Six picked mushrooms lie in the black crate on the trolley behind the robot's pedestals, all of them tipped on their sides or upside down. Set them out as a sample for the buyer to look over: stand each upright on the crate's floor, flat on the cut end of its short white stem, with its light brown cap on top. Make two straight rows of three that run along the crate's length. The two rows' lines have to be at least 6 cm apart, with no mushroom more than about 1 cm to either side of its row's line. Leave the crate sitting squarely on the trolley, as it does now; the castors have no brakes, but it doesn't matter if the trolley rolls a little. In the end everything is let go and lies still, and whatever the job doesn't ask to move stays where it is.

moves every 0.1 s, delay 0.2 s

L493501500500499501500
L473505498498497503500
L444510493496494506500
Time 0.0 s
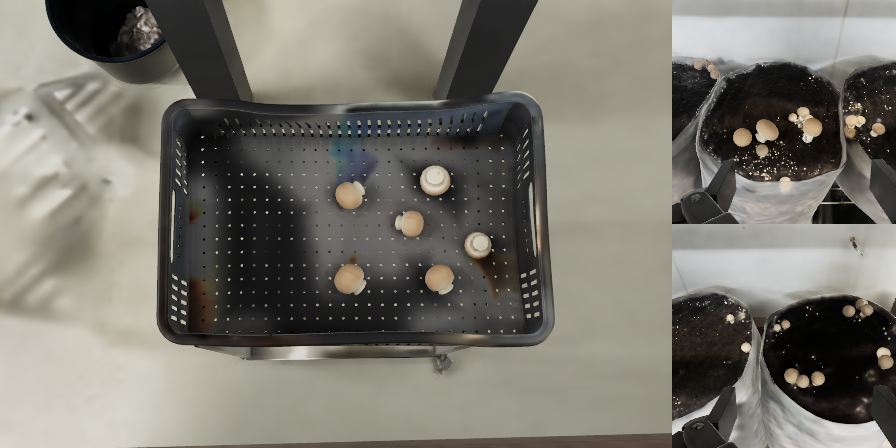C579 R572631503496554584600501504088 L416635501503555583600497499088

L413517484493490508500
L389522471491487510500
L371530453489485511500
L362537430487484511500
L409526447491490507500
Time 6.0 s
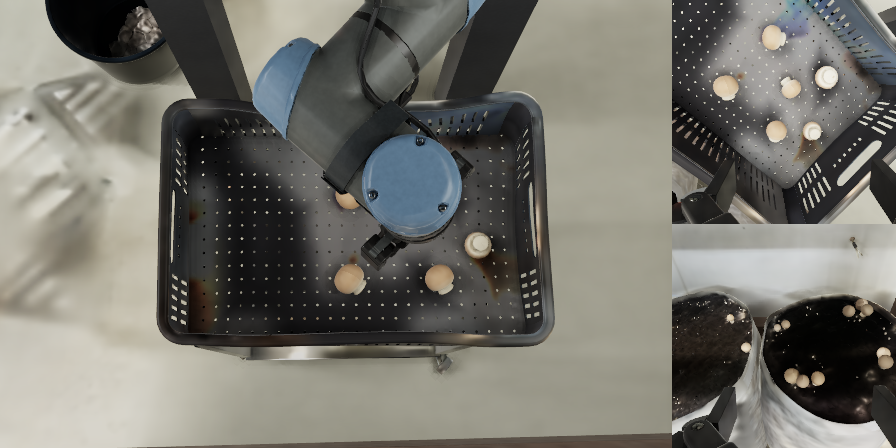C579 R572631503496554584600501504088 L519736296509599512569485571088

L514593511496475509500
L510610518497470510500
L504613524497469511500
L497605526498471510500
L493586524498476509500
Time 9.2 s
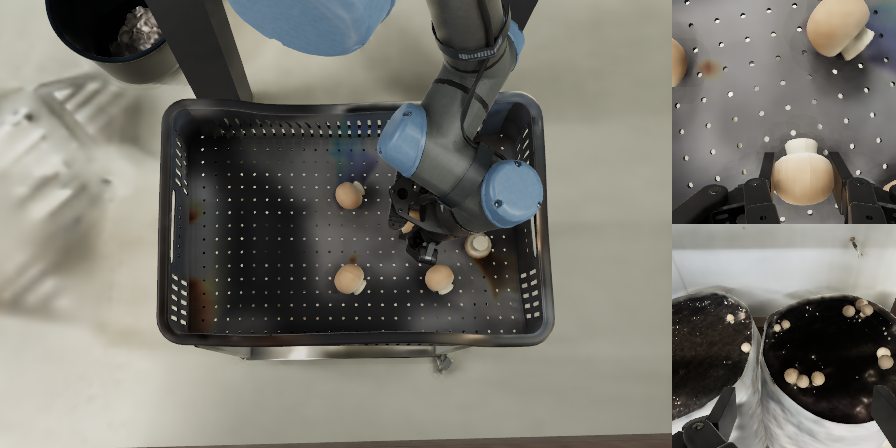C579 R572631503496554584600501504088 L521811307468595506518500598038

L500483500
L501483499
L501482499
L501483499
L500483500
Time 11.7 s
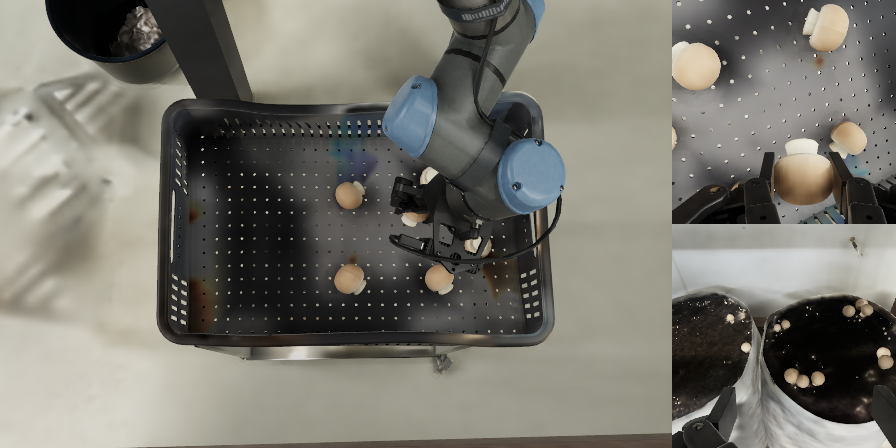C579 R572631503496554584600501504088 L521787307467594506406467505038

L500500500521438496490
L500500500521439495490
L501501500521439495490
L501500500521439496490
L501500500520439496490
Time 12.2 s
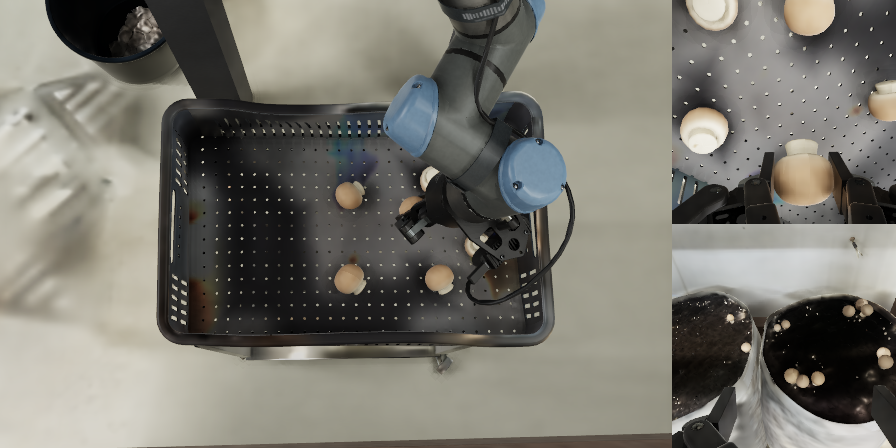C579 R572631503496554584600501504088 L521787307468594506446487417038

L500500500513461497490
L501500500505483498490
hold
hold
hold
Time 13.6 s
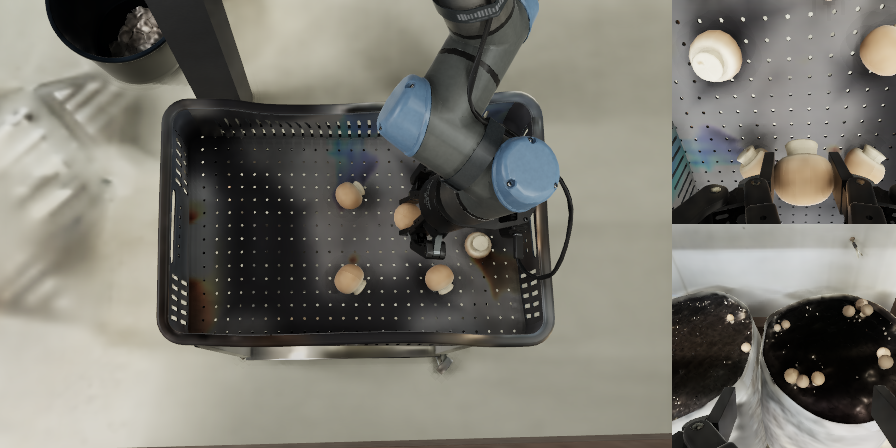C579 R572631503496554584600501504088 L513790302464593499503500400038

L394522456493474522490
L395513462495475524490
L405506471497478523490
L424500480499483520490
L450499489500489513490
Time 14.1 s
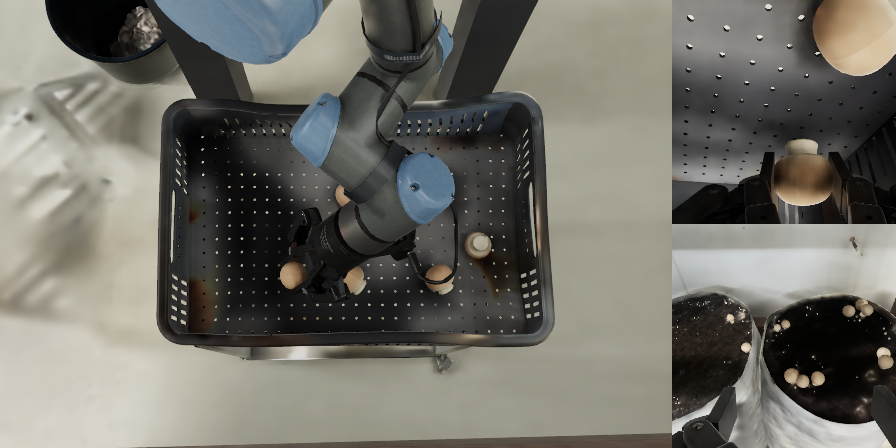C579 R572631503496554584600501504088 L470798282442576471542497409038

L477499496500495507490
L493501500
L499501501
L499502501
L499502501
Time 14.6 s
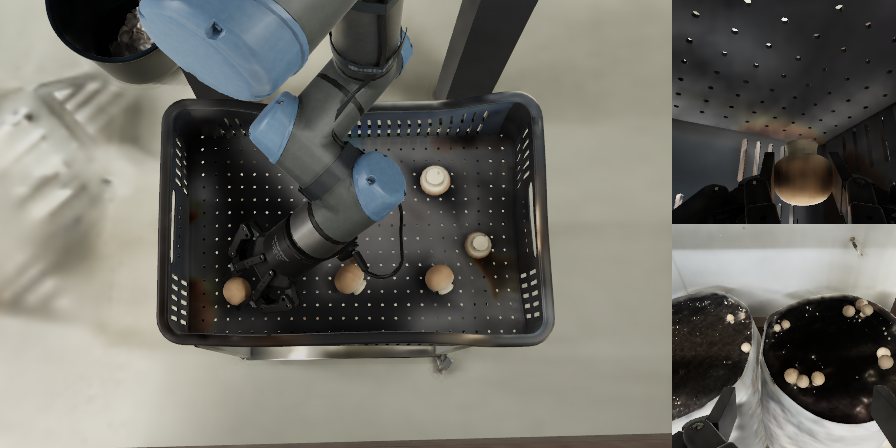C579 R572631503496554584600501504088 L457797279437569465550502414038

L499502501
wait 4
L500505500
L500510500
L500514500
L499514500
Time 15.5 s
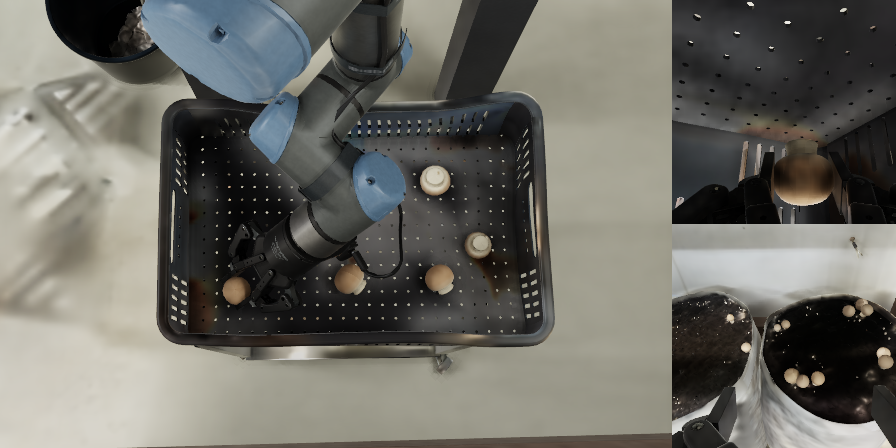C579 R572631503496554584600501504088 L457799280436569465550502414038

L499514500
L500515500
L500511500
L500508500
L499504500
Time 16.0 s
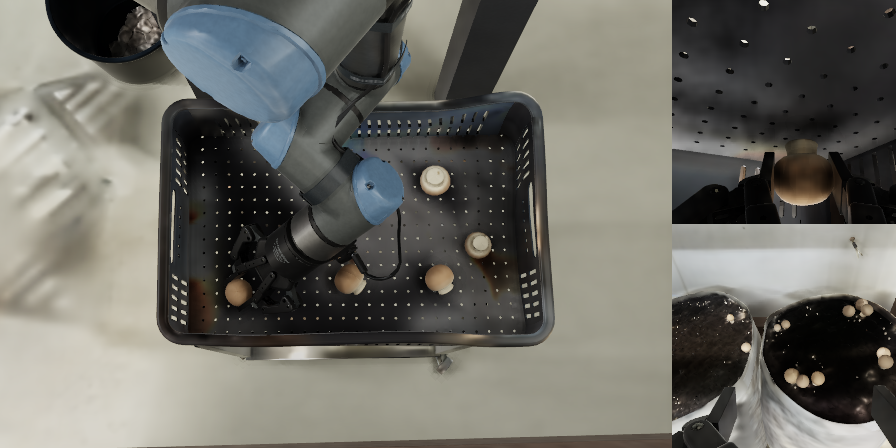C579 R572631503496554584600501504088 L457806280436569465550502414038

L500503500
L500501500500500500526
L500500500500500500526
L499500500500500500526
L499499500500500500518
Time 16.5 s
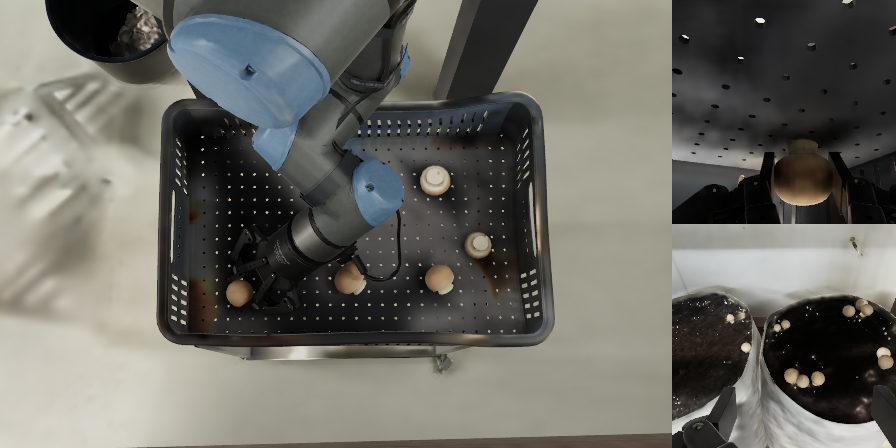C579 R572631503496554584600501504088 L457807280436569465550502414045

L499494500500500500507
L499489501
L501484500504500492500
L502483500508500485500
L502483500511500479500
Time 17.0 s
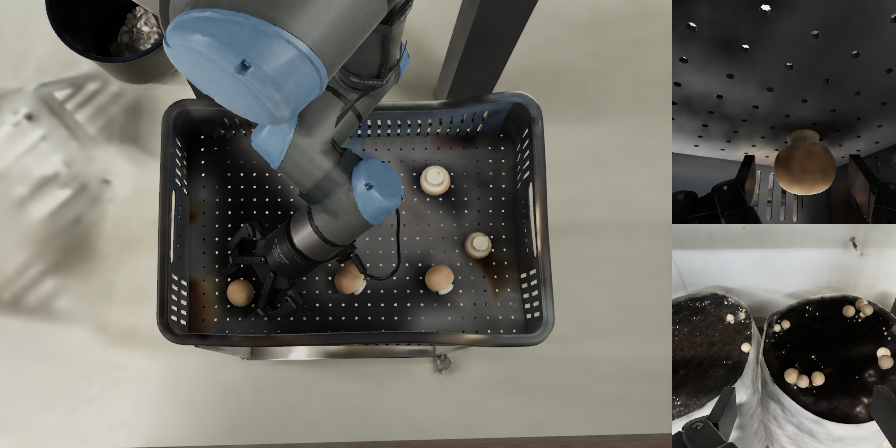C579 R572631503496554584600501504088 L457804280437570465551502414064

L502483500511500479500
L502484500510500479500
L502483500510500480500
L502489500507500487500
L501494499503500494500
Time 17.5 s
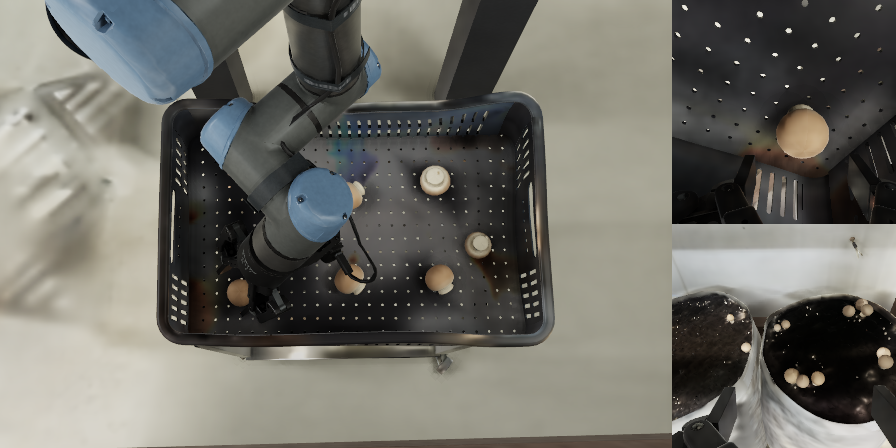C579 R572631503496554584600501504088 L458797280463591480551501414064

hold
hold
hold
hold
L514502509501498497500
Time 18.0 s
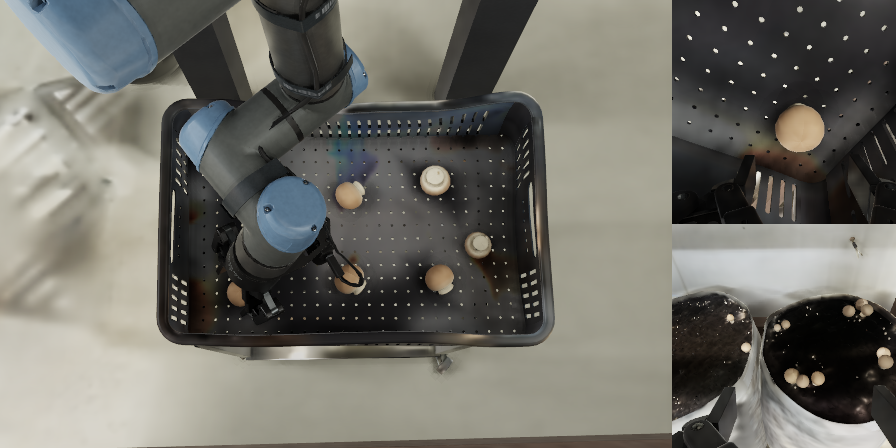C579 R572631503496554584600501504088 L458796280468593482551501414064

L549506532505494490500
L590509564510488482500
L610507590515485478500
L601501595516485479500
L569497573512489485500
L532497536506494493500
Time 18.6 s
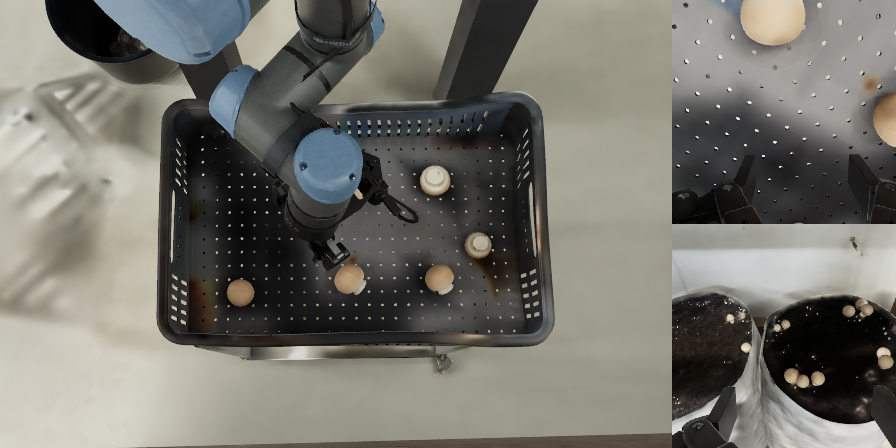C579 R572631503496554584600501504088 L492799309494600495565501424064

L509499510
hold
L502499499
L502499499
L501499499
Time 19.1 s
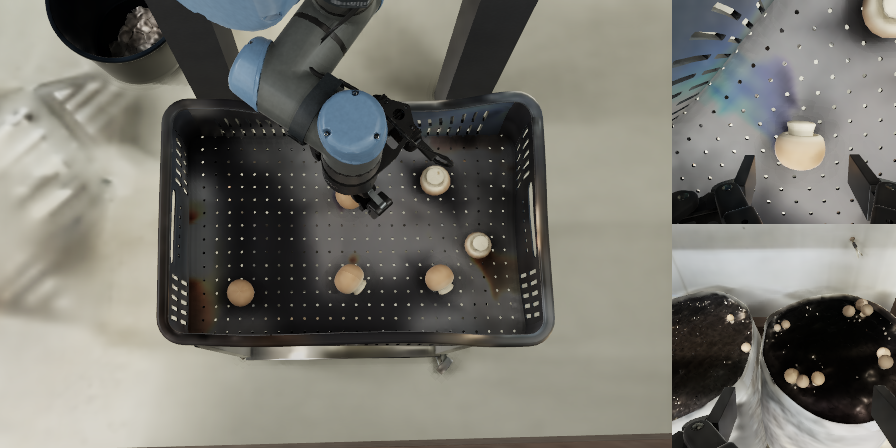C579 R572631503496554584600501504088 L499798318500600500569501427064

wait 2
L501504500504501495500
L501508501509502490500
L501512501512502486500
L500512501512502486500
L501512501512502486500
L500512501512502486500
L500513502512502486500
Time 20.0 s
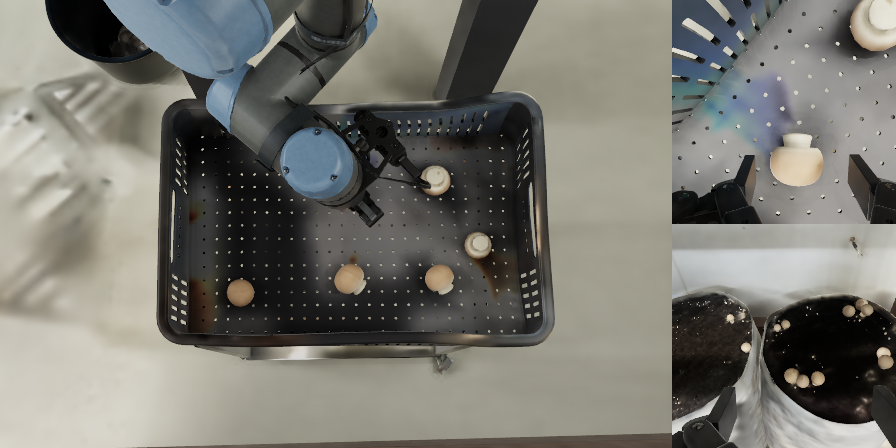C579 R572631503496554584600501504088 L500802318518597516566500425064

L500513502512502486500
L500513501509501490500
L499514501505500494500
L499512501
L499509501
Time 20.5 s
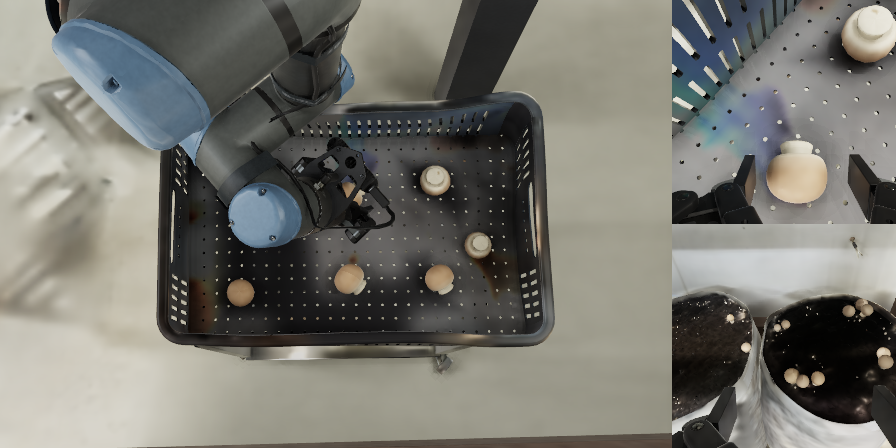C579 R572631503496554584600501504088 L501807318536588530565500424064

L499505501
L499503501
L499502501501500500460
L499501501501500500460
L499501501500500500460
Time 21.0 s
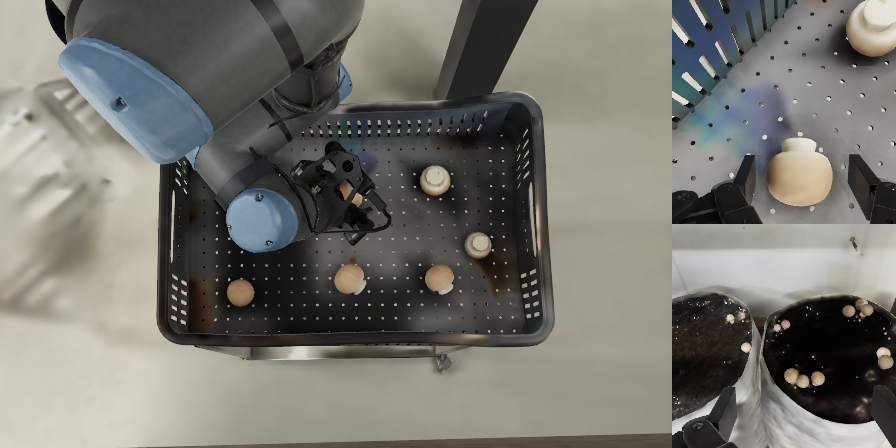C579 R572631503496554584600501504088 L501809318536588530565499424062

L499501501500500500460
L499501501500500500460
L499500501501500501461
L499495501500500501461
L500489501
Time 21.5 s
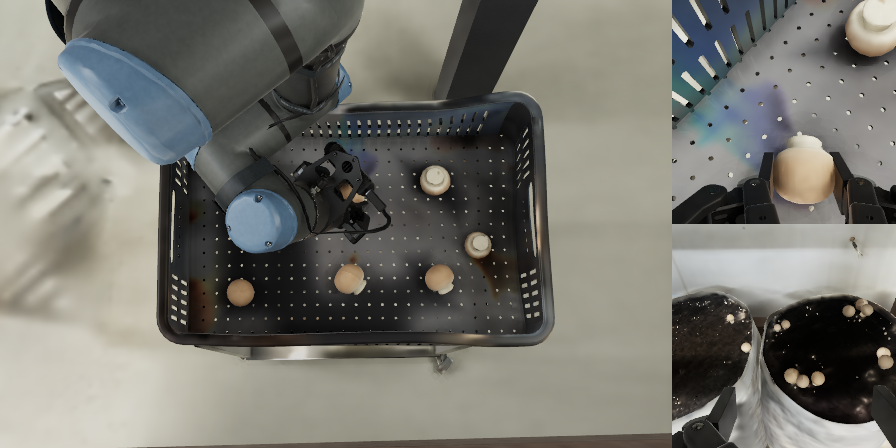C579 R572631503496554584600501504088 L501809318536588530565499424039

L501484499494500506490
L501482498489500512490
L500482497485500517490
L500482497485500517490
L500482497485500517490
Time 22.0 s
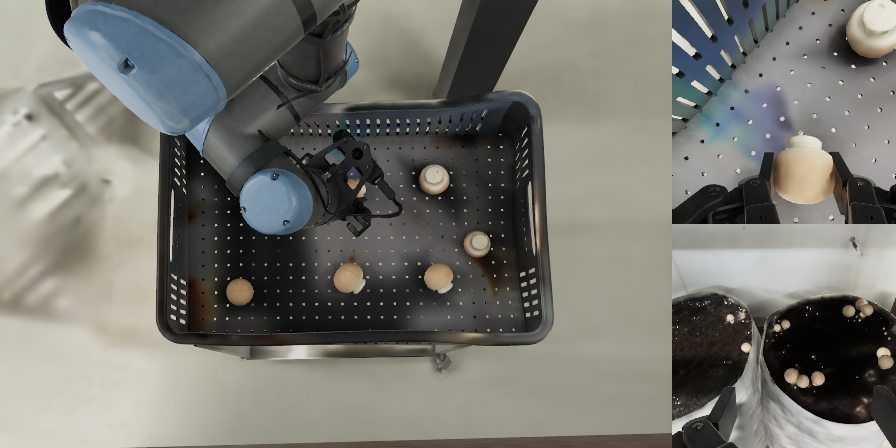C579 R572631503496554584600501504088 L500804319524595521565500424039

L500482498485500517490
L501488498490500511490
L502494499496500504490
L501499499
L501499499
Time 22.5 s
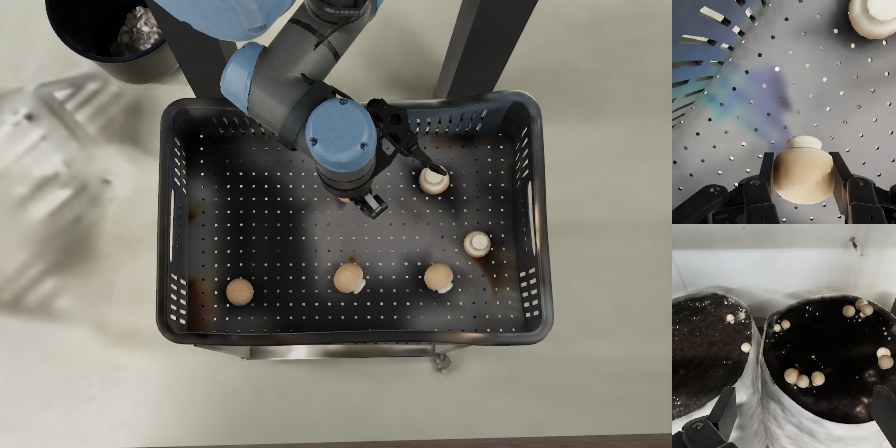C579 R572631503496554584600501504088 L499798318504600503565500424039

L501499499
L502499499
L502499499
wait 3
L497501494498501502490
L487506480495503508490
L473510461491506515490
L460512445488508521490
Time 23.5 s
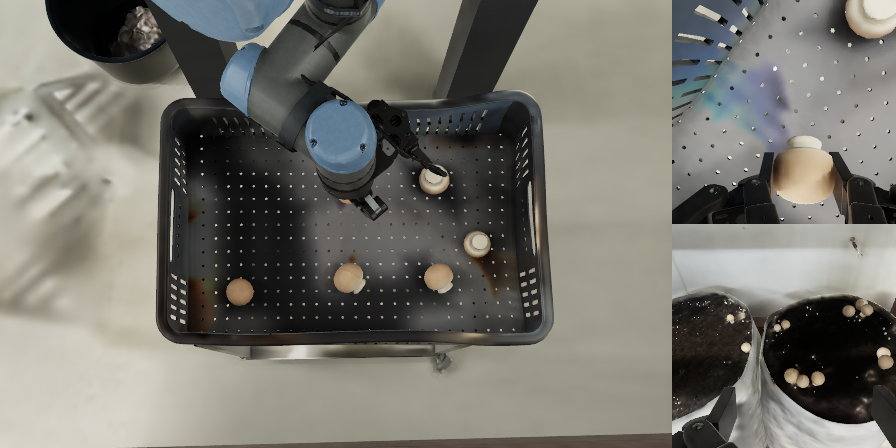C579 R572631503496554584600501504088 L499798316502600501564500423039

L452508436485509524490
L450502434484509525490
L453495440485507524490
L461492451488505520490
L474493468492503513490
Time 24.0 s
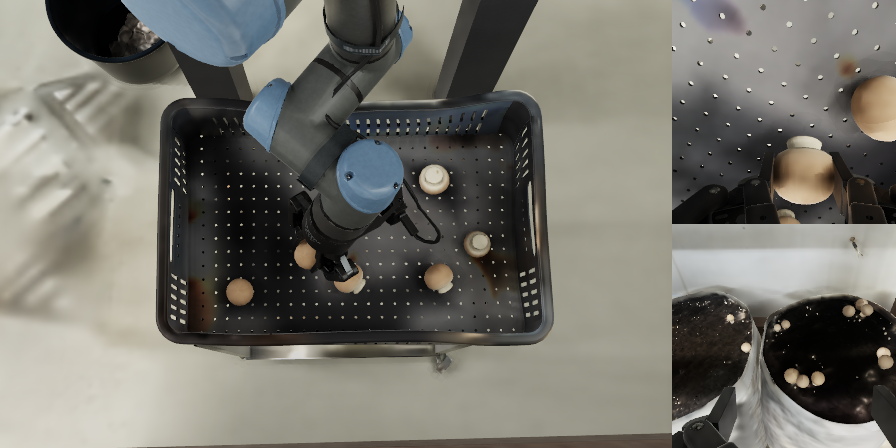C579 R572631503496554584600501504088 L480800288467592481553502415039

L487498486496502506490
L496501497
L498502501
hold
L499501501
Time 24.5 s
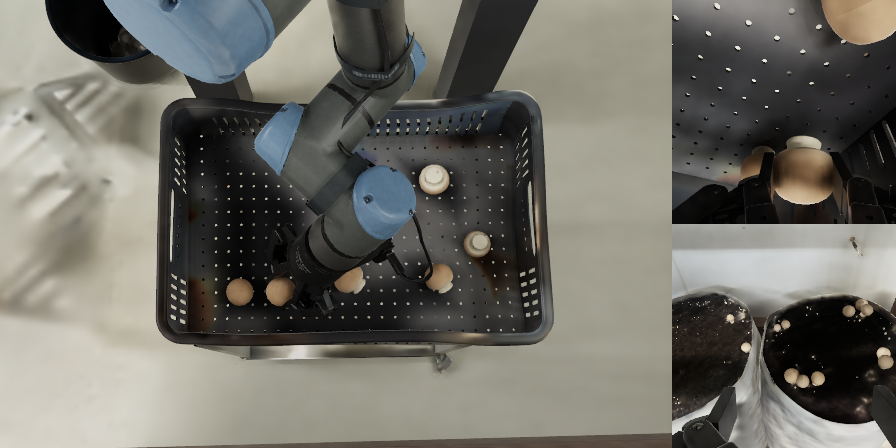C579 R572631503496554584600501504088 L474798280456586475551501414039

L499501501
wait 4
L499505501497500506490
L498510501494500512490
L498513500491500517490
L498513499491500517490
L500513500493500513490
L500514500496500509490
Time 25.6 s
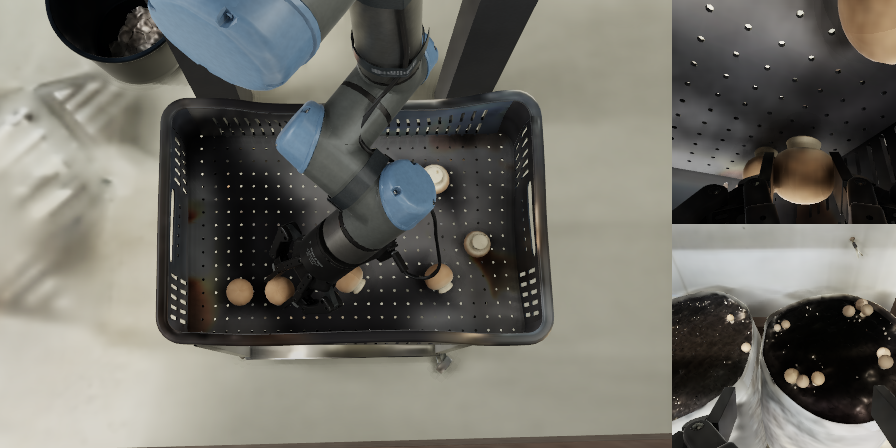C579 R572631503496554584600501504088 L473802280441574468550502414039

L501510500498500504490
L501507499
L501503499
L501503499
L501501499500500500525
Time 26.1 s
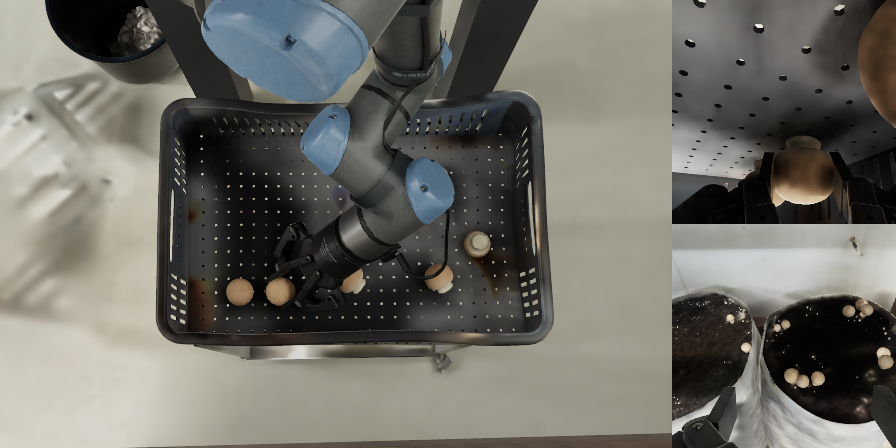C579 R572631503496554584600501504088 L473806280436568465550503414039

L501501499500500500525
L501500499500500500525
L500500500500500499518
L500494500500500499507
L500488500
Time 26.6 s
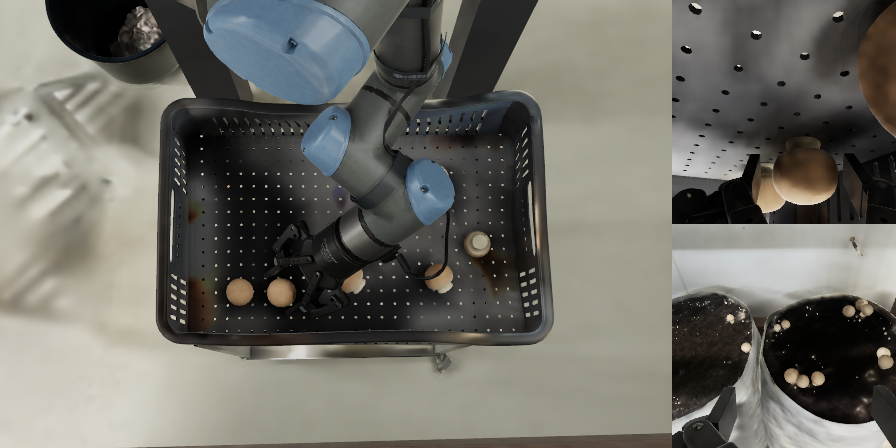C579 R572631503496554584600501504088 L473807280436568465550503414064

L501483499504500493500
L502484500508500486500
L502484500511500480500
L502484500511500479500
L502483500510500479500
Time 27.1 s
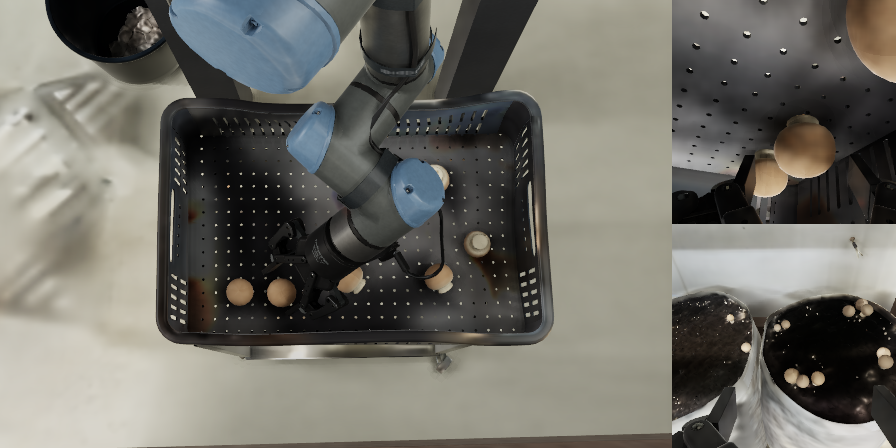C579 R572631503496554584600501504088 L473801281446579471551503414064

L502483500510500479500
L502483500511500480500
L502483500511500480500
L501488500513477490500
L501494500513454500500
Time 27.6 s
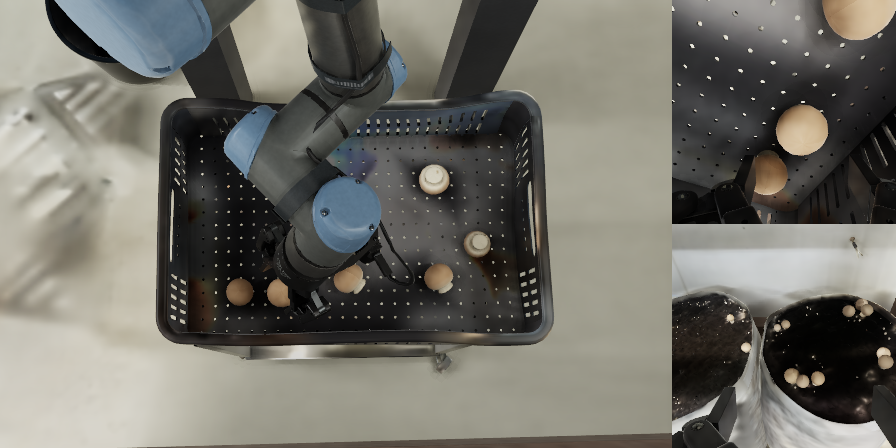C579 R572631503496554584600501504088 L474794281474596487551502414064

L500499499513437507500
L500499499513437507500
L500499500509460504500
L500499500504483502500
hold
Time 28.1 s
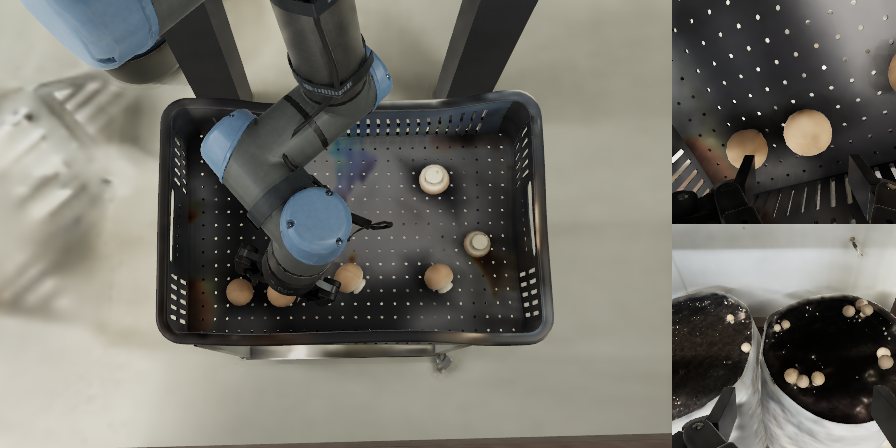C579 R572631503496554584600501504088 L474793281479597489596518479064

hold
L501499499
L501499499
hold
L516502506503497499500
L553509525510489495500
L599516553519479491500
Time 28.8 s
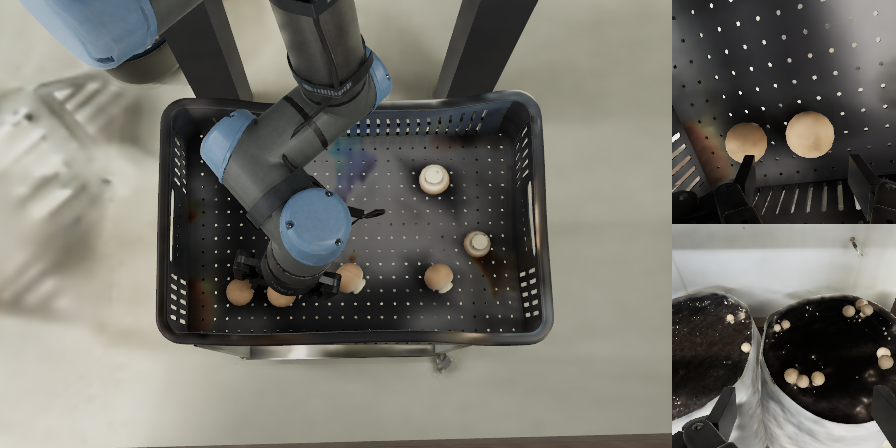C579 R572631503496554584600501504088 L474793281479597490596518479064

L627519583526472489500
L587512562518481493500
L579508569518482493500
L569504569517483494500
L571503573518482494500
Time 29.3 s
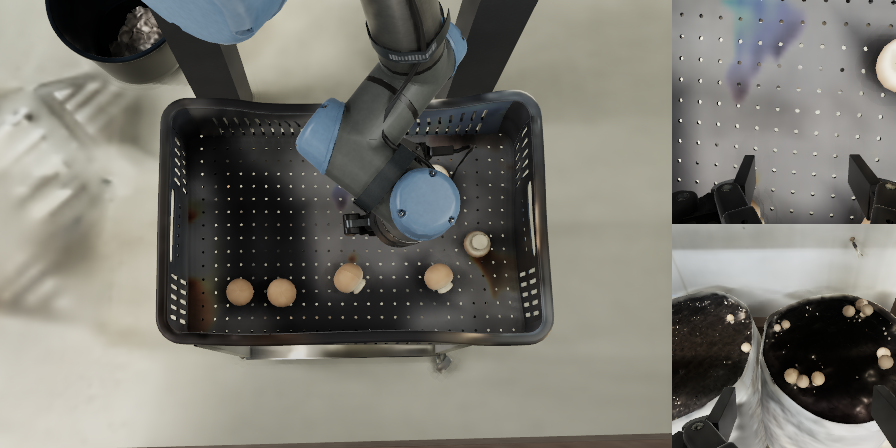C579 R572631503496554584600501504088 L514798307491599513599508511064

L531502537509492498500
L506502510
L499502501
hold
hold
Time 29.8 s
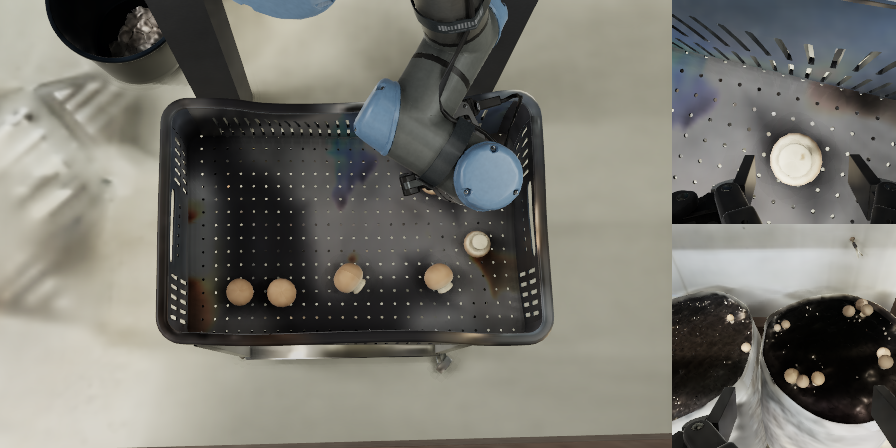C579 R572631503496554584600501504088 L532799325493596527596500527064

L499502500
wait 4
L499505501508500502500
L499510502516500504500
L499513502522500505500
L499513503522500505500
L499513503522500505500
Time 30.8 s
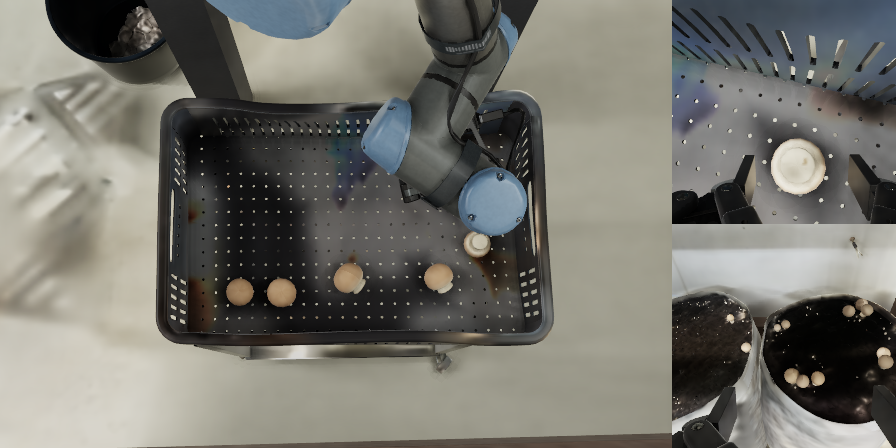C579 R572631503496554584600501504088 L531802326488590542596500527064

L499514503522500505500
L499515502517500504500
L499515501511500503500
L500512500505500501500
L500508500
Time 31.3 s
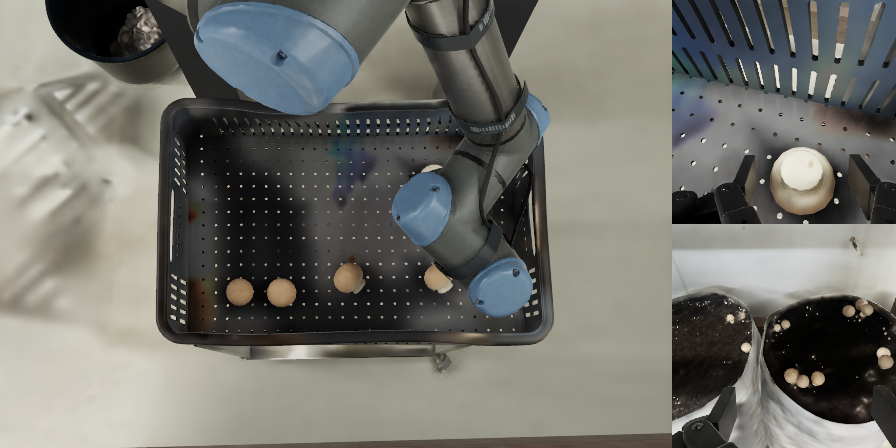C579 R572631503496554584600501504088 L531808327482573566596500527064

L500504500
L500502500
L501501500500499500460
L501500500500499500460
L501499500500500500460
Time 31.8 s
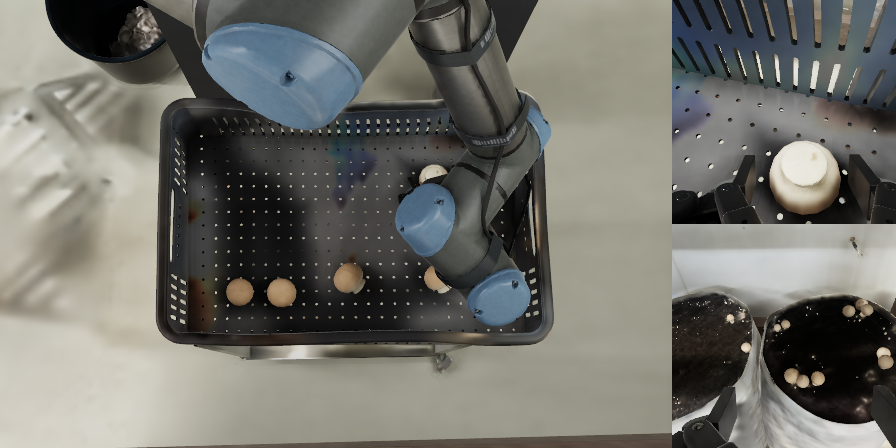C579 R572631503496554584600501504088 L531810327482572567596499527062

L500499500500500500460
L500499500500500500460
L500499500500500500460
L501493500500500500460
L501488500
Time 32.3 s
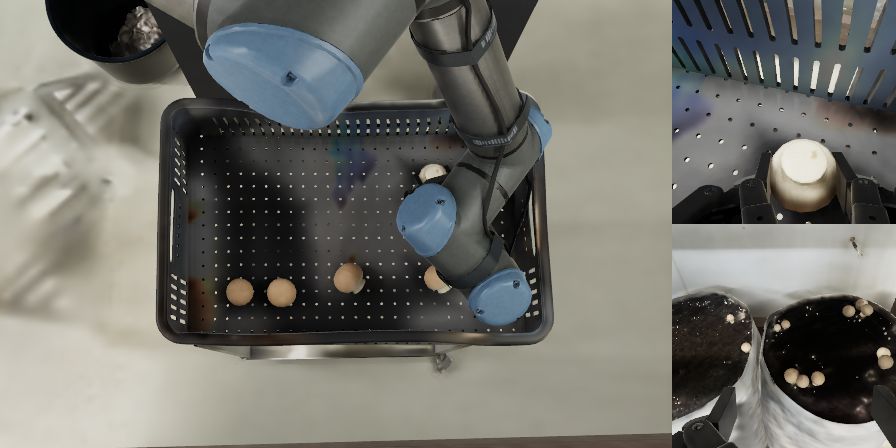C579 R572631503496554584600501504088 L530810327481572567596500527042

L500484499492500498490
L500484499483500495490
L501483498477500494490
L501483498477500494490
L501483498481500496490
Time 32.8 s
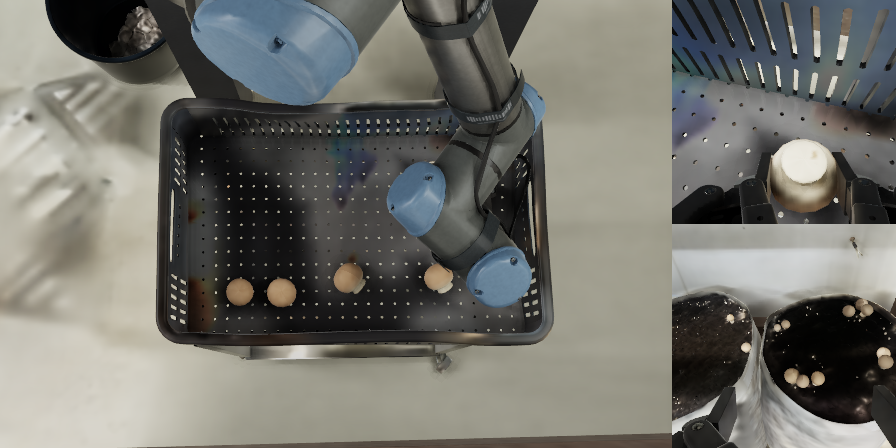C579 R572631503496554584600501504088 L531804326486583554596499527042

L501483499484500496490
L501483499491500498490
L501483500496500499490
L501489500498522509490
L500495500496544517490
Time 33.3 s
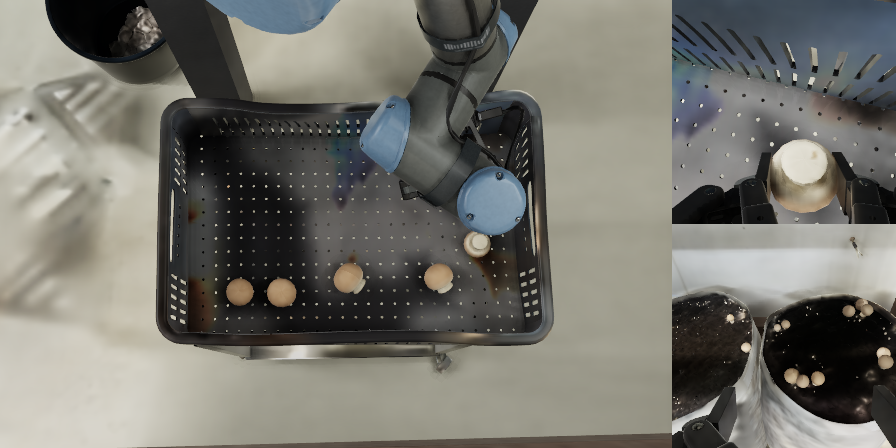C579 R572631503496554584600501504088 L531797326490593536596500527042

L500500500494560523490
L500500500494560523490
L500500500494560524490
L500500500494560524490
L500500500496538515490
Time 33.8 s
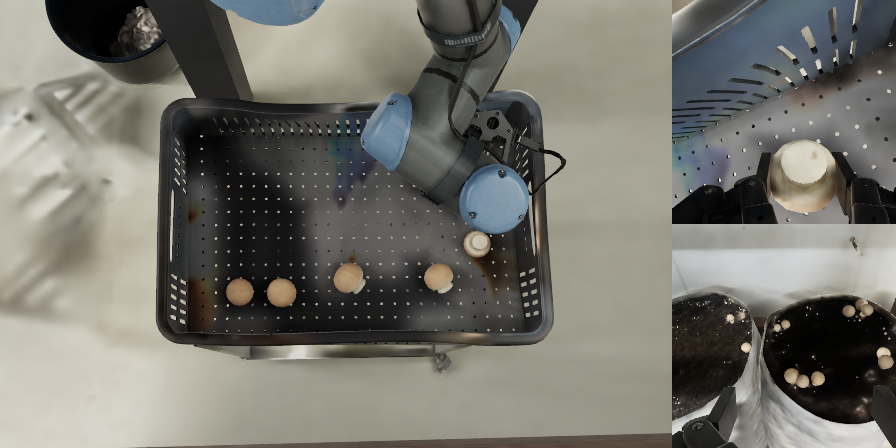C579 R572631503496554584600501504088 L531796326490593536581528449042

L500500501498516506490
hold
hold
hold
hold
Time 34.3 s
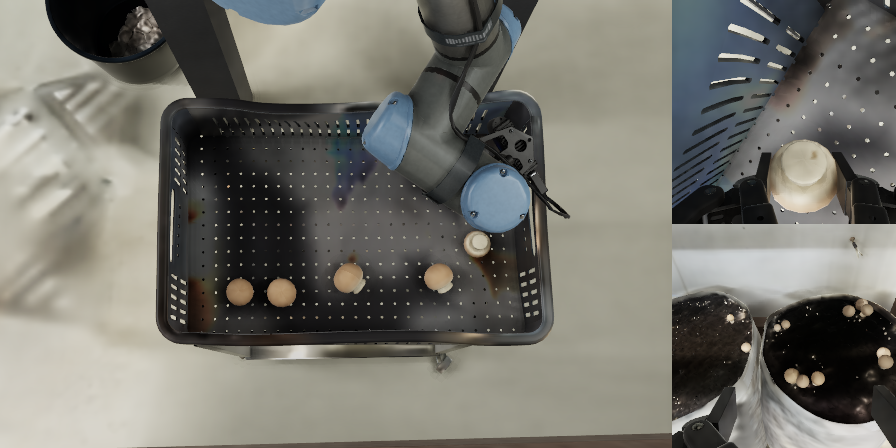C579 R572631503496554584600501504088 L531796326490593536556535425042

L496502499500501502490
L484507497498504508490
L466514495495509517490
L448519492491513525490
L435520491487515531490
L426517488483515534490
L423511486480514535490
L424505484478512534490
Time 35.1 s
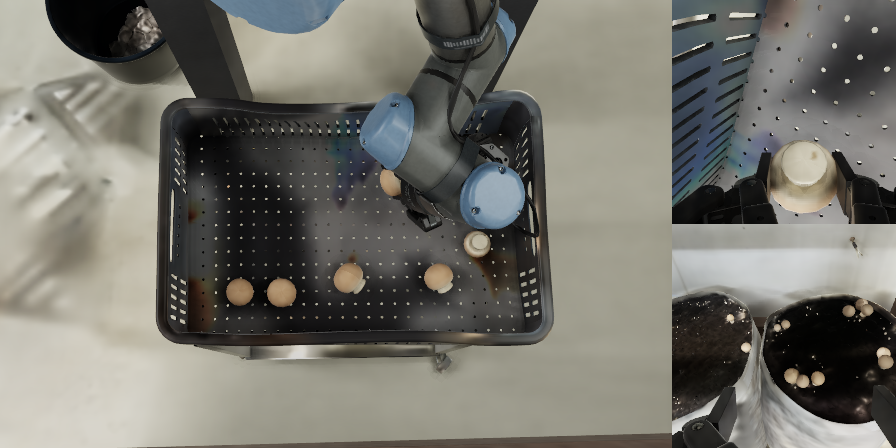C579 R572631503496554584600501504088 L509803322461589525527537411042

L430499483477510531490
L438495483478507527490
L449492484480505522490
L462492487484502517490
L477494492490501511490
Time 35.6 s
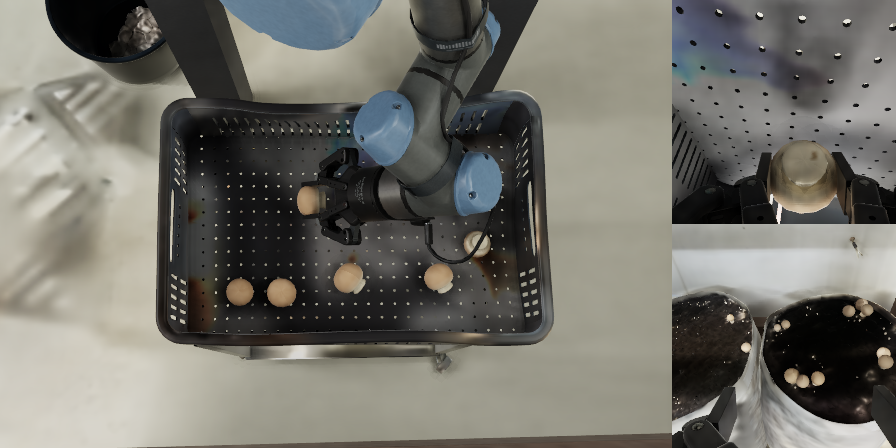C579 R572631503496554584600501504088 L479802313427568505501509400042

L490498497496500505490
L497500500
hold
hold
hold
